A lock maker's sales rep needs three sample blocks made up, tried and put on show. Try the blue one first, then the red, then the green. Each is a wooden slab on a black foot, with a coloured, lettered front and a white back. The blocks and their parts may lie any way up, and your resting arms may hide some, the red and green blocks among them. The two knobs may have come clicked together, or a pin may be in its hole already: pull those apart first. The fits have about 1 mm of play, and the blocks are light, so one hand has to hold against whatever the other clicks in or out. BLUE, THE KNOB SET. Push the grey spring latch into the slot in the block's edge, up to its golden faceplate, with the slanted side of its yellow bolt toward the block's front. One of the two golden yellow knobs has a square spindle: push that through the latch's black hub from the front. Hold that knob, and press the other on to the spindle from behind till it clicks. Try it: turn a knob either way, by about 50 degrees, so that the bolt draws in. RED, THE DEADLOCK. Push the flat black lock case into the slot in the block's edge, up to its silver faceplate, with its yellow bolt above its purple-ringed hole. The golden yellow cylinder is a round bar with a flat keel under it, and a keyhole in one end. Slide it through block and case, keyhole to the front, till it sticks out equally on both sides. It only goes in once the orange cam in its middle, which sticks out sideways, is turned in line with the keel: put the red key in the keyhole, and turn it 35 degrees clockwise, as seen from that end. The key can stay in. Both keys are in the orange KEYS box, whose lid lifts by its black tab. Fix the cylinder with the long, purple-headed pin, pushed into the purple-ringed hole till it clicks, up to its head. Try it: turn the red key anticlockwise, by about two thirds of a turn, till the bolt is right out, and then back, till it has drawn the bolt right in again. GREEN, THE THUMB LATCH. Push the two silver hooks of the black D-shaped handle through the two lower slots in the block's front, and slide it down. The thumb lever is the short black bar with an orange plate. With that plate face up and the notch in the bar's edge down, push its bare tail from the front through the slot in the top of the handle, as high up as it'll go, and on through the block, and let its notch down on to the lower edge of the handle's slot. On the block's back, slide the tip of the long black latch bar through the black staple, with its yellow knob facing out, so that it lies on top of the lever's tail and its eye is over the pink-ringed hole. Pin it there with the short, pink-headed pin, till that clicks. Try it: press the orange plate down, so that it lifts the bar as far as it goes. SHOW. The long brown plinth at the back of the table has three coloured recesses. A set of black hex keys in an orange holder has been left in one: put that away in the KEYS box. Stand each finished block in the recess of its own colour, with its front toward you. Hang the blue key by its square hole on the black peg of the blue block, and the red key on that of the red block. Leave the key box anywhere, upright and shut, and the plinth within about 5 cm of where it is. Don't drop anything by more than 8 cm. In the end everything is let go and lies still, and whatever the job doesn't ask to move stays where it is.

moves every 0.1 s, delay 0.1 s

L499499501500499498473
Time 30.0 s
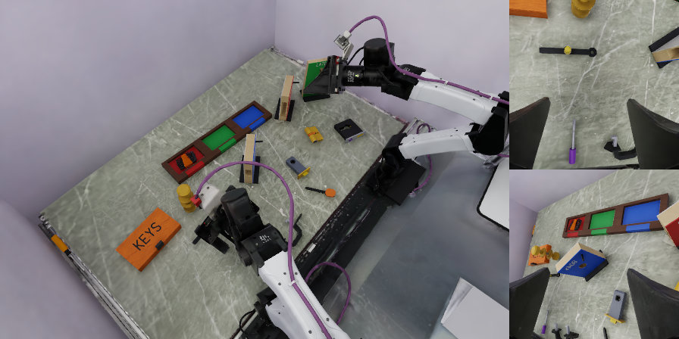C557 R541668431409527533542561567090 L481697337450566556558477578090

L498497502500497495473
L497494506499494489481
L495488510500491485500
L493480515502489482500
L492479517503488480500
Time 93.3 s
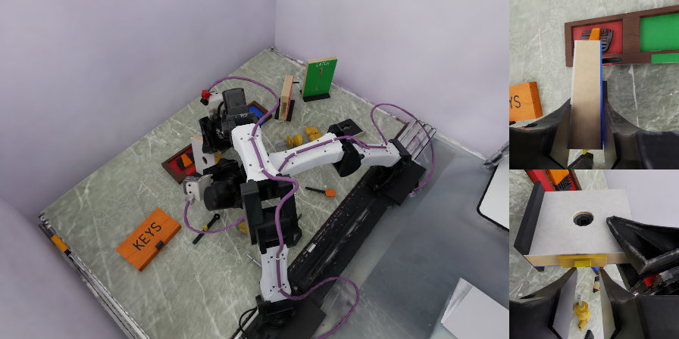C557 R475696380443543570493413548027 L465693395436566539571530564030

R497502503
R498501500
R499500497
R499500497
R499500497
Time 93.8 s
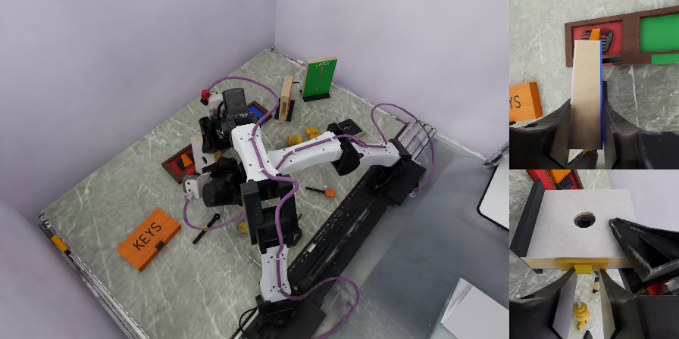C557 R475697382444545569492413549027 L465693395436566539570530564030

R499500497
R500500497
R500500498
hold
R503498495
R507497492
R509495490
R510495491500500500500
R511493492 L500498502
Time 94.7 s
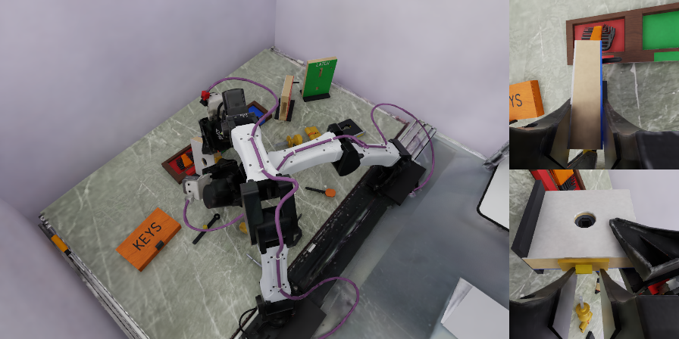C557 R475698380443545568492414550027 L465694394436567538570531564030

R512491493 L500497502
R513489495 L500498502
R514487495 L500498502
R515486496 L500498502
R514486496 L500498503
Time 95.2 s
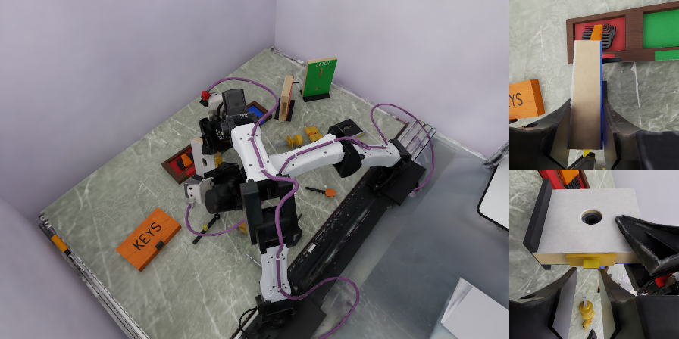C557 R476698378442546568492414551027 L465694394436567538570532564030

R514486497 L499498503
R512486498 L499498503
R509485500 L500498502
R509484502
R508483503
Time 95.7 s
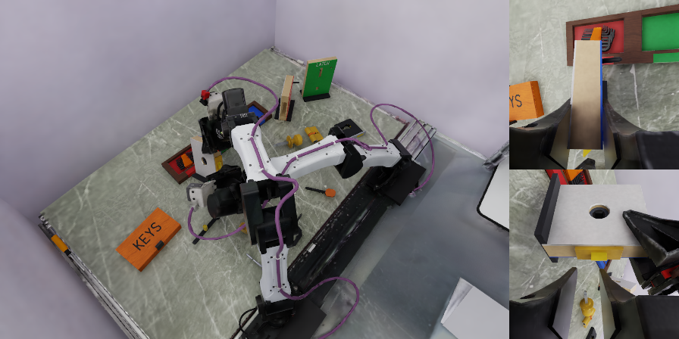C557 R478699376443547568490414551027 L465693395436566539570531564030

R507483502
R505484502
R503489501
R502497501
R500504501
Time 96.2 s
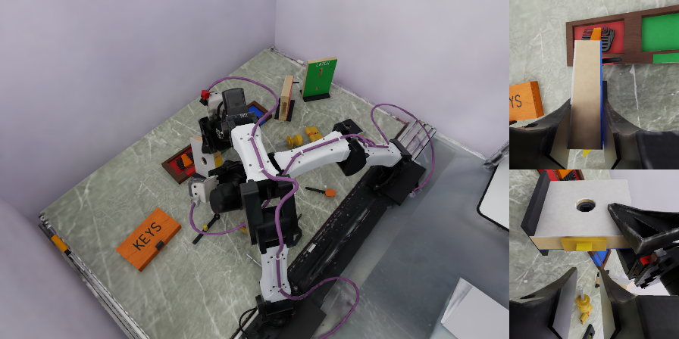C557 R479694377443546568492414551027 L465693395436566539570531564030

R499505501
R499505501
R499505500
R499506500
R499506500
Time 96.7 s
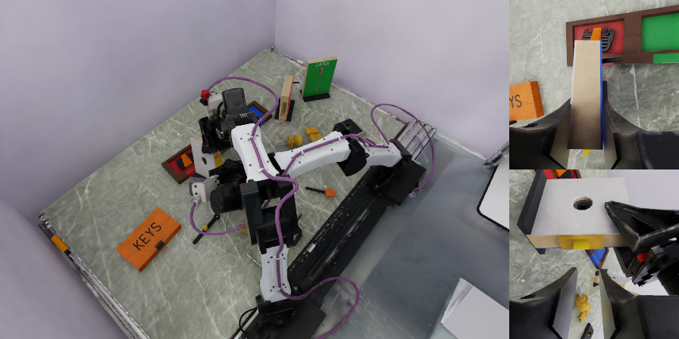C557 R480693377443545569493414550027 L465693395436566539570531564030

R499506500
R498504499
R498503499
R498502499
R498502499 L493497497
R498502499 L486493494499501500490
R498502499 L475487489497502499490
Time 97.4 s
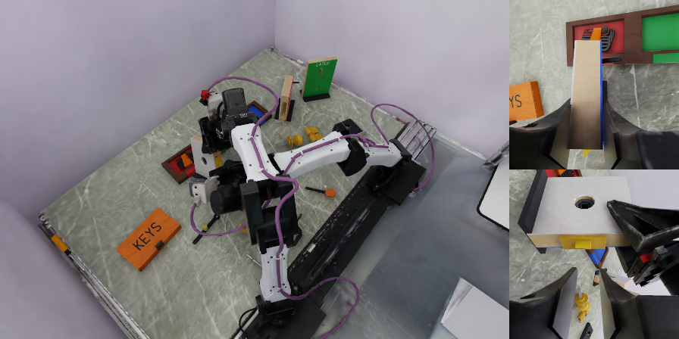C557 R480694377443545569492414550027 L464693395436566539570531564030

R498502499 L466480485497503499490
R498502499 L463476484497503498490
R499503500 L465476481497504498490
R499502500 L470478479496506497490
L472479478495507497490
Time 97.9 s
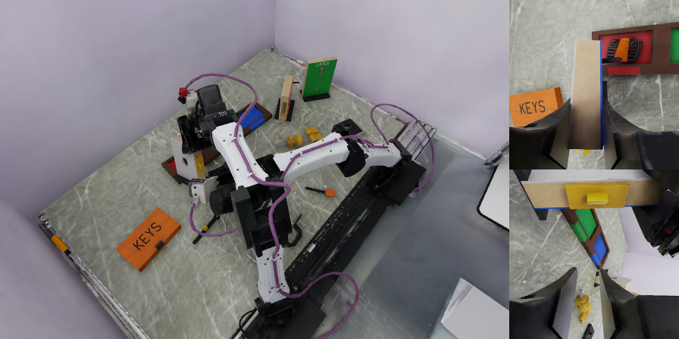C557 R479694377443545569493414550027 L450687389435567536569532565030

L482483483496507497490
R501499506 L480481483498507498490
R501497511500501499500 L479481483499507498490
R502495516500502499500 L474479480500507498490
R502486513 L480480484501506499490
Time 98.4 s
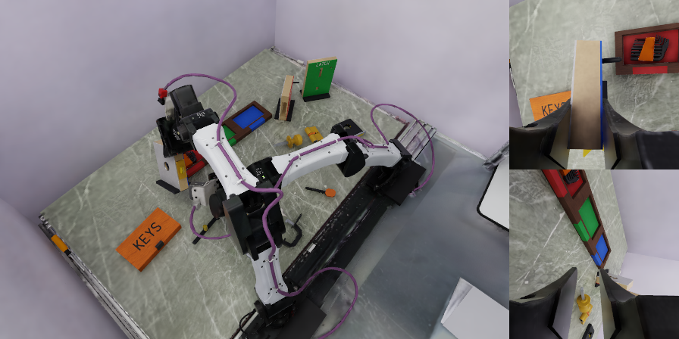C557 R479697377444545569491413549027 L439682382437569535572534561030

R503479524499504501500 L476480485503506500490
R506473533499506501500 L476481488504507500490
R507467538498506502500 L473480490505508500490
R510461544498507502500 L475479492506507501490
R514456546498507503500 L479483494506506502490
